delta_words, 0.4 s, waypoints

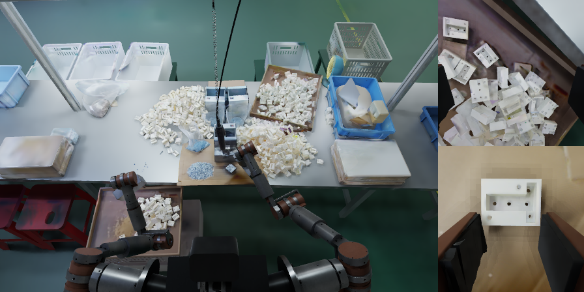R 145 1283 701, 29 93 21, 55 1 -83, 35. L -465 1270 584, 1 95 31, 78 -20 59, 72. Camera 1311, -2 83 56, 100 2 0

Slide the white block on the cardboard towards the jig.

R left 4 down 6 near 3 tipaway 0 open 15 L right 1 down 2 near 1 tipaway 0
